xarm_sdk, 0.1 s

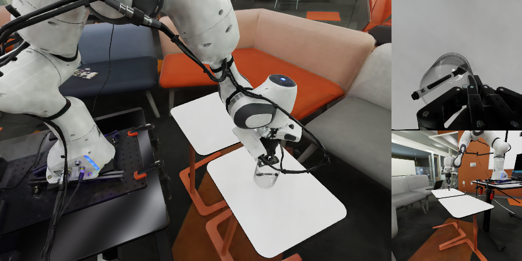R 562 -201 83, -2 -2 -100, -2 100 -2, 5. Camera 221 -552 703, 20 69 -70, 94 -34 -7
arm.set_servo_cartesian([561.8, -200.8, 83.4, -178.6, -1.4, -179.0])
arm.set_gripper_position(46)

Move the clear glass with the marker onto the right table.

arm.set_servo_cartesian([568.7, -209.9, 71.1, -177.7, -0.3, -178.8])
arm.set_gripper_position(0)
